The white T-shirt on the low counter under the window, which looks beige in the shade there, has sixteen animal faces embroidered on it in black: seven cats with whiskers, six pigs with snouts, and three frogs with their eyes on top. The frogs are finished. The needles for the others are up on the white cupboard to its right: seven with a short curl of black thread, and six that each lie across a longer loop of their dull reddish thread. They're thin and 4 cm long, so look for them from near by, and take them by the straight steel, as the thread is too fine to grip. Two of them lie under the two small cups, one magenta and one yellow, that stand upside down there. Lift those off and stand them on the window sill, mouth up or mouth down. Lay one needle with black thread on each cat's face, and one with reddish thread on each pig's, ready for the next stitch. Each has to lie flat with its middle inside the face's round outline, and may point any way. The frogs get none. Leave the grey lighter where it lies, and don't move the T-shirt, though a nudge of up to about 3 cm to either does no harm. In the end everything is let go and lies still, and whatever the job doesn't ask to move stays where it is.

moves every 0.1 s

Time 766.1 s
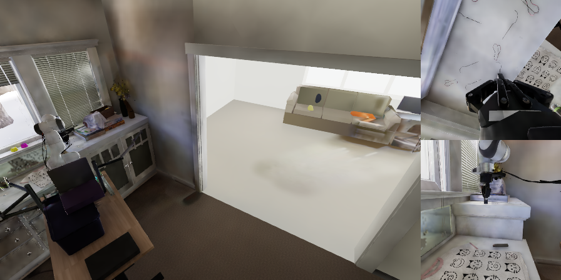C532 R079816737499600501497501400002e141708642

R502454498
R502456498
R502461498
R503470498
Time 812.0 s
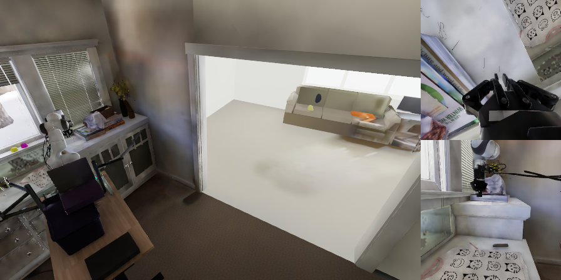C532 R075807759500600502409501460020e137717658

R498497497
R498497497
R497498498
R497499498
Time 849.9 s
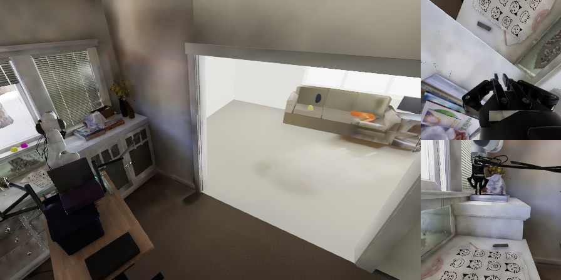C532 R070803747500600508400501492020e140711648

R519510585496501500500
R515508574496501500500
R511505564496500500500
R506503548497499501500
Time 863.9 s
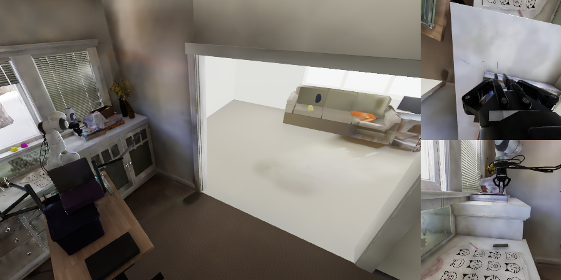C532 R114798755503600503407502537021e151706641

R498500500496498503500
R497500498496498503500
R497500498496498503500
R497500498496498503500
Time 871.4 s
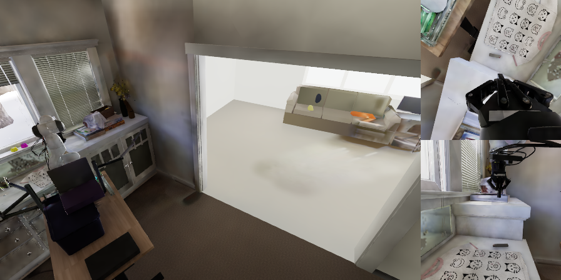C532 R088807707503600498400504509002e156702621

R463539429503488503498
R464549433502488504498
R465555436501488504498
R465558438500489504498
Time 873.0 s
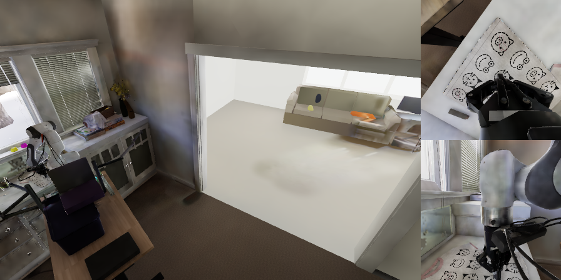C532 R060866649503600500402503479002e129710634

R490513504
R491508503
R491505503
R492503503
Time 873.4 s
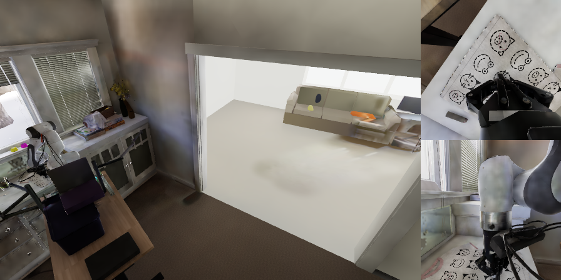C532 R059868649503600499402503479002e126711635

R492502504
R492501504
R492501504
R494502503
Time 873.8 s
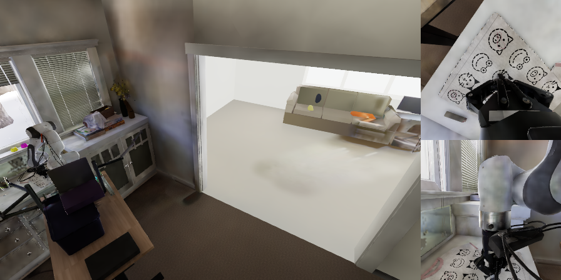C532 R058868649502600500402502479002e126712636

R496502501
R498502500
hold
hold
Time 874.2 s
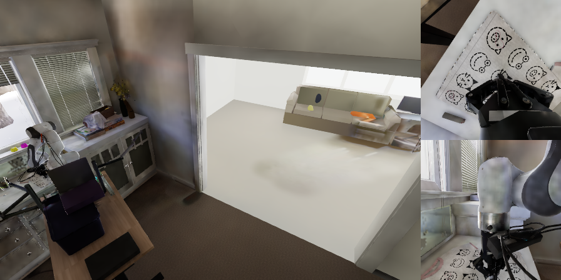C532 R057869650501600499402501479002e125712636

hold
hold
R501498500500500500518
R501497500500500500518
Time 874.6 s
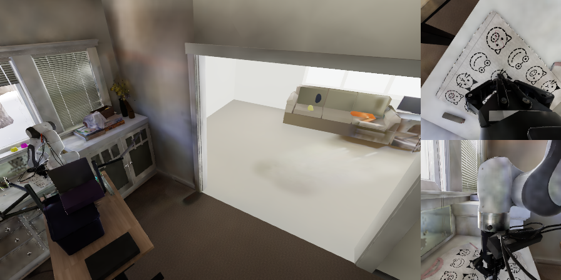C532 R057869650501600500402501479009e125712636

R501488501500500500515
R502479501500499500505
R508461506500498500500
R515445511500497499500
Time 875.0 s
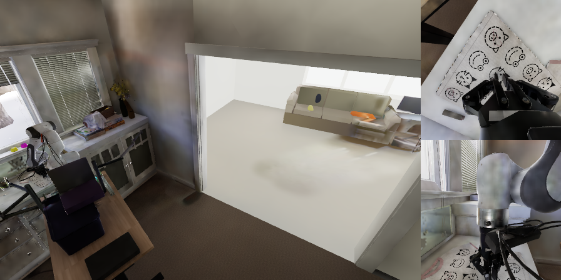C532 R056865651499600500402499479020e128710634

R531433524500495499500
R546427534500493499500
R558427541500491499500
R565429543500490499500
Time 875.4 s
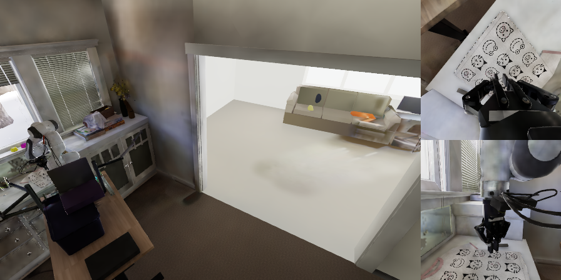C532 R063846663500600500403500474020e143704625

R566431543500490499500
R565433541499489499500
R562434539498489499500
R560435538498488500500
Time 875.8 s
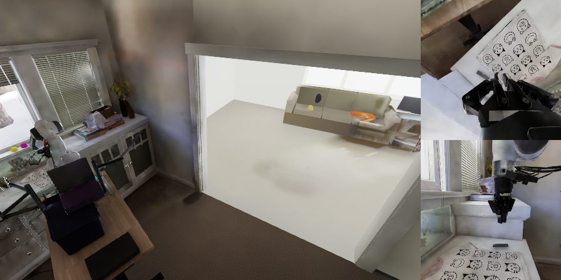C532 R080827679501600502406501465020e158702614

R558437539498488500500
R556438541498487500500
R559446546498487499500
R561454550498487499500
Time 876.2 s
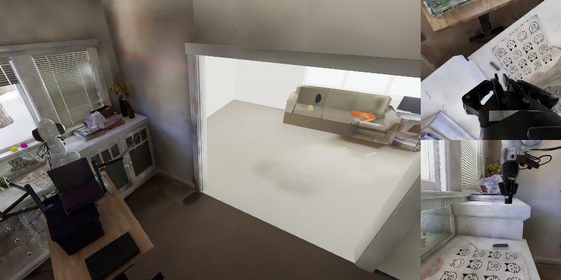C532 R095810694500600502410501456020e167702607

R564469554498487499500
R565480556497488499500
R565492558497488499500
R564500560497488498500
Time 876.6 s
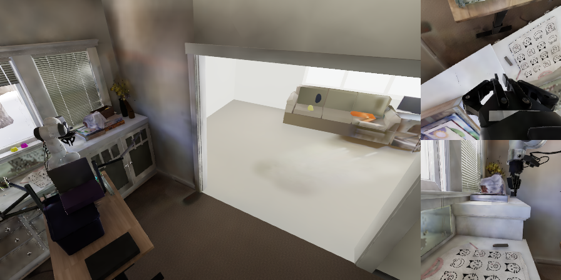C532 R112804711499600503414501449020e169702609

R561505561497489498500
R558506561497489498500
R549506555497491499500
R541505549498492499500
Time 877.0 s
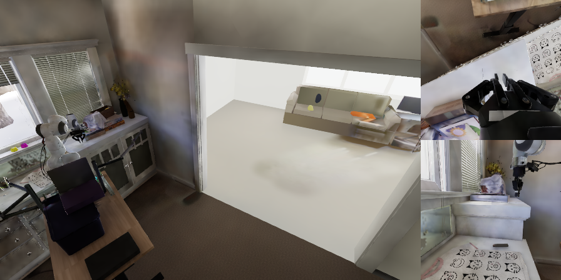C532 R130805728500600502418501443020e166702618

R528503537498493499500
R518502527498494500500
R509501518498495501500
R504500512498496501500
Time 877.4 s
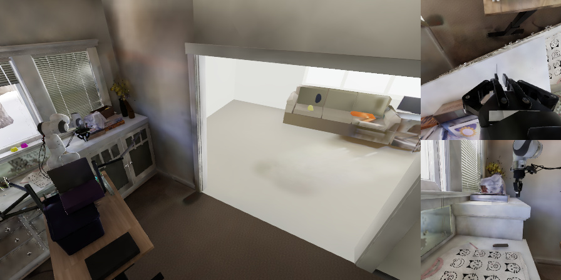C532 R139806738502600501420503440020e162702626

R501499506498497502500
R499498503498497502500
R498498500498497502500
R498498499498498503500
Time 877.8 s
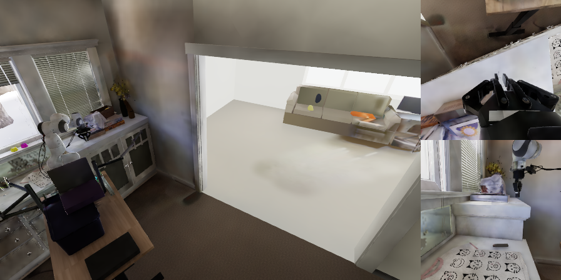C532 R139806740503600501421503439020e162702628

R498498499498498503500
R498498499498498503500
R497498498498498502500
R497499498
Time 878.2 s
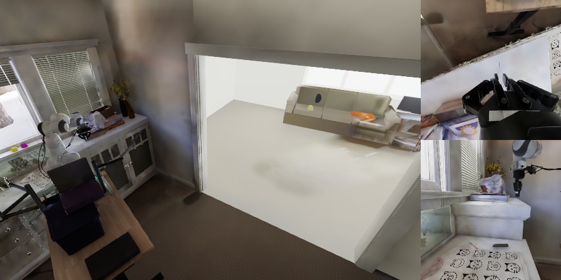C532 R140806740501600501421501438020e162702628

R497499498
R497500499
hold
hold
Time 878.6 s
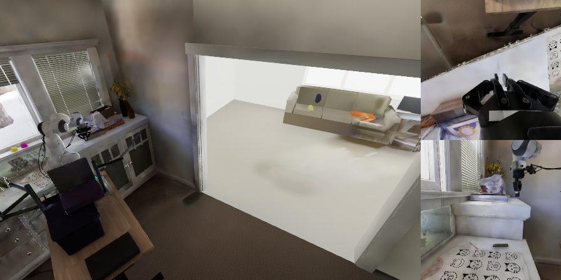C532 R139806740501600500422500438020e161702628

hold
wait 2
R505506494
R508513488
R508521487
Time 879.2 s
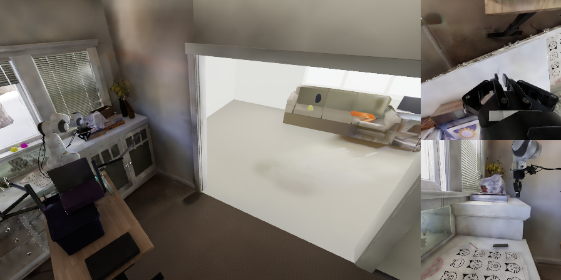C532 R140807739501600498422500438020e161702628

R507527488
R504526493
R502523497503499501500
R501519500503499501500
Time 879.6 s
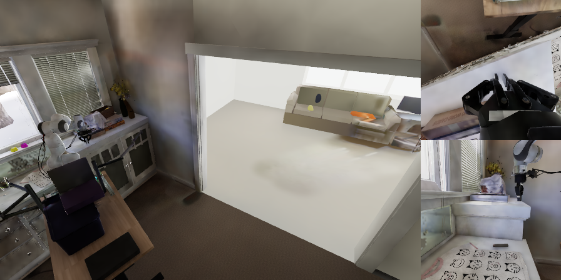C532 R141814736501600497422499438020e161702629

R501515501503499501500
R501512502503500501500
R500511502503500501500
R500510501503500501500
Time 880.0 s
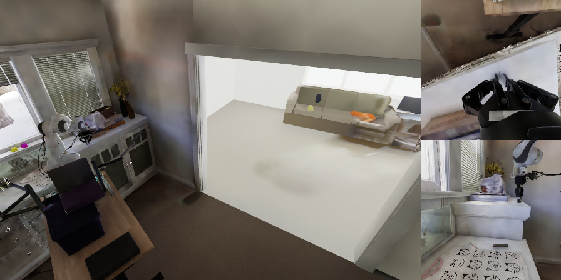C532 R141816736502600497422499438020e161703630

R500509501503500501500
R500508501503500501500
R500508501503500501500
R500508501503500501492
R500509501503500501492
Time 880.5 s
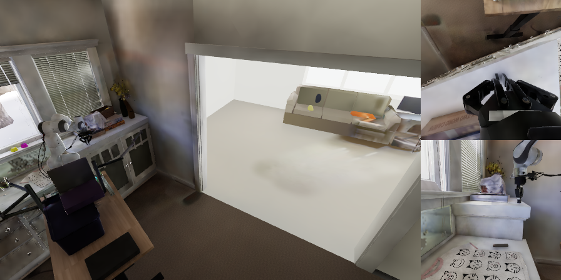C532 R141817736502600497422500438014e161703630

R500508500503500501488
R499508500503500501494
R499507499503500501491
R499506499503500501495
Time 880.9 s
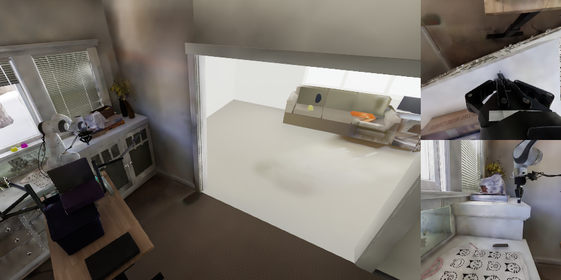C532 R141817737501600498421500438003e161703630

R500506498502500501495
R500506498
R500498498
R500490498
R500479498
R500468498
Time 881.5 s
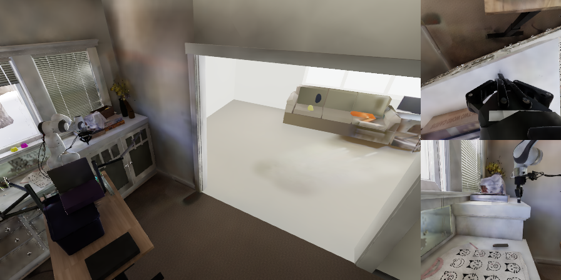C532 R141815737501600499421500438002e161702629

R500462497
R500461496
R501468496
R501475495
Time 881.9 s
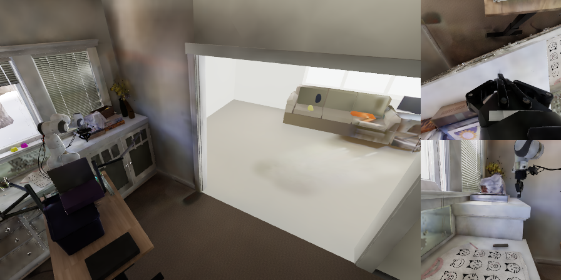C532 R141807738500600500421499438002e163702626

R501484495
R501490496
R501493496
R501494496
R501494496
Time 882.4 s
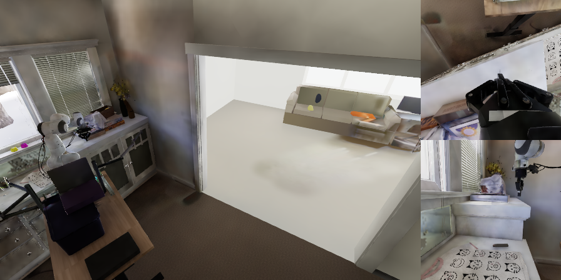C532 R141805737499600500421499438002e163702625

R501494496
R501494497
R501495498
R501497499
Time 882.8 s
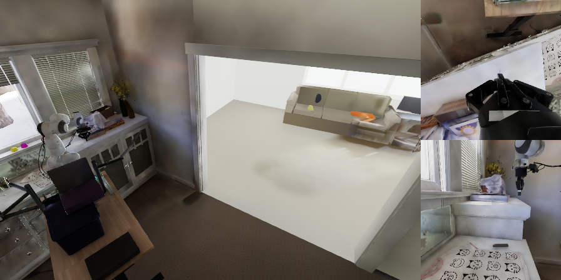C532 R141803737500600499422500438002e164702624

hold
hold
hold
hold
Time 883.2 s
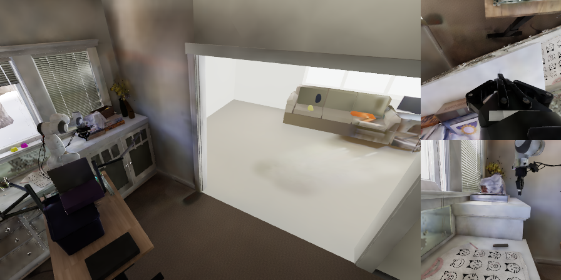C532 R141803736500600500422500438002e164702624

hold
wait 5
R492502495
R484502489
R467501479
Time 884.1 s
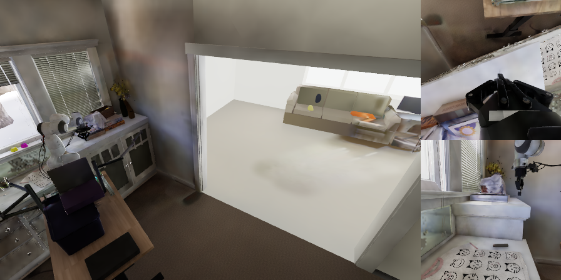C532 R139804735501600499421500438002e164702623

R454500469
R439498458
R430496450
R425496445
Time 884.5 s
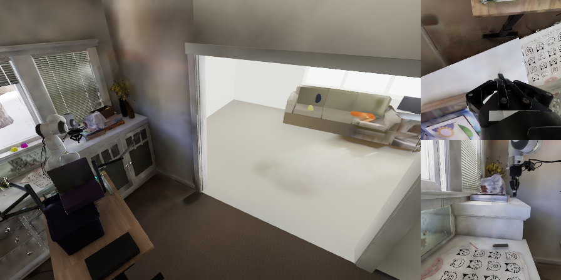C532 R121804724502600499422500438002e164702620

R424496443
R425500443
R425504444
R426513446
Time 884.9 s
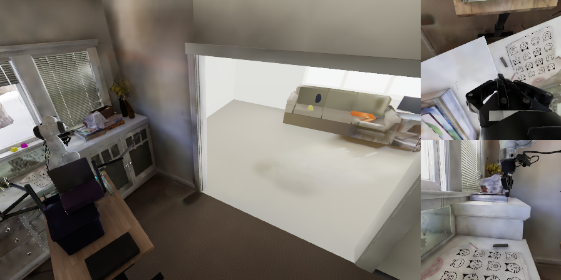C532 R099805707503600499422502437002e163701615

R426521449501501503498
R427532452501501503498
R427541455500501503498
R427548457500501503498
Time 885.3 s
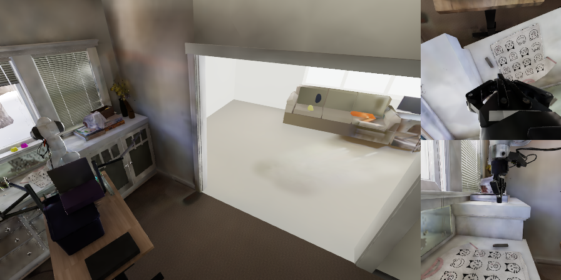C532 R079812691503600501423503437002e159701616

R427551459499502503498
R427552460499502503498
R426552460498502503498
R424551460498502503498
